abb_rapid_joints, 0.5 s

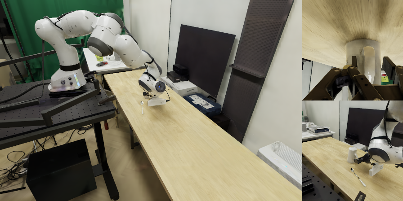R joints -68 80 38 -103 11 145 -133, 522 -61 56, 21 79 -57, -97 26 0, 45. Camera -55 -1130 685, 42 76 -49, 88 -48 0
MoveAbsJ [-67.6,80.5,38.4,-103.5,11.3,144.9,-133.4], vmax, fine, tool0;
g_MoveTo 44.7;

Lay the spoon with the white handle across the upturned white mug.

MoveAbsJ [-66.9,62.4,37.4,-117.2,11.2,151.7,-125.5], vmax, fine, tool0;
g_MoveTo 43.7;
